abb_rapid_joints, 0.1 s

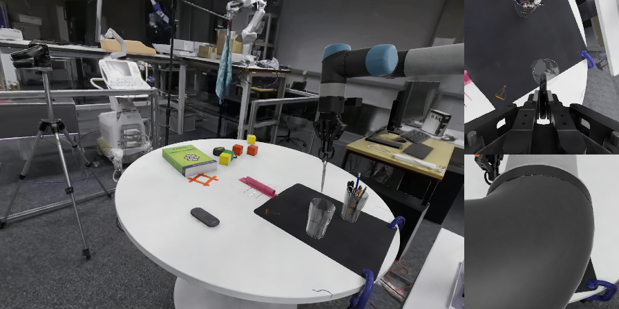R joints -185 -82 93 -88 -86 107, 500 111 305, -21 8 -98, -90 37 22, 8. Camera 167 854 548, 66 -65 -38, -66 -74 11
MoveAbsJ [-184.6,-82.1,92.8,-88.4,-86.3,107.3], vmax, fine, tool0;
g_MoveTo 8.2;

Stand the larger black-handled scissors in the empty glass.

MoveAbsJ [-184.7,-82.0,93.3,-88.9,-86.2,107.2], vmax, fine, tool0;
g_MoveTo 0.0;
